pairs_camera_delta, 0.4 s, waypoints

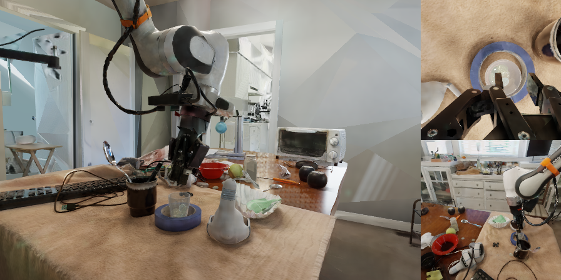R -73 88 543, -25 97 -8, -61 -9 79, 31. Camera 244, 3 -100 -9

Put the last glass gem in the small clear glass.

position x=-32 y=+14 z=+85 rotation rx=-3.7 ry=-13.1 rz=+3.2 grip=-1
